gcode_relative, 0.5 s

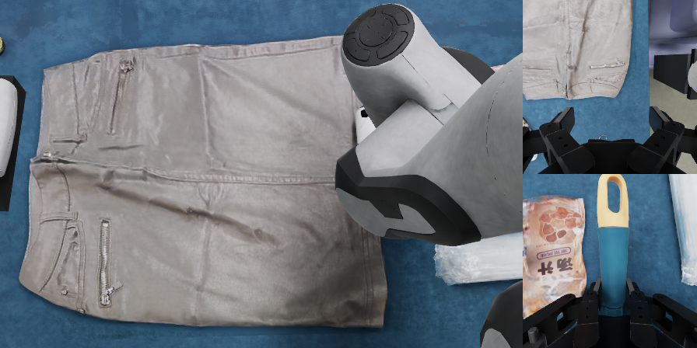R 474 -231 52, 0 -38 -93, -100 -2 1, 25. L 327 246 315, 0 -1 -100, -100 2 0, 85. Camera 152 0 869, 34 0 -94, -1 -100 0

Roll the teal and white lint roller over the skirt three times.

T1 G91 G1 X0.3 Y0.0 Z-0.3 A0.0 B0.0 C0.0 S0.0
